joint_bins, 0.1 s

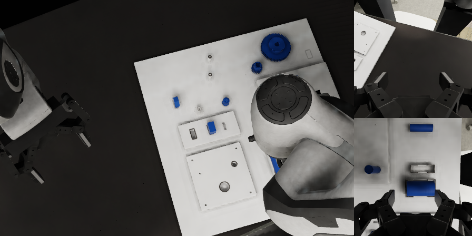R joints -3 -7 7 -170 -26 159 82, 303 -241 72, -4 -18 -98, -99 16 1, 69. L joints -8 9 -3 -124 -12 106 115, 421 119 189, -46 -12 -88, -26 97 0, 85. Camera 168 33 1017, 28 -13 -95, -42 -91 0

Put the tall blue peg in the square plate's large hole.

127 132 122 134 132 127 117 206 128 128 128 128 128 128 128 255
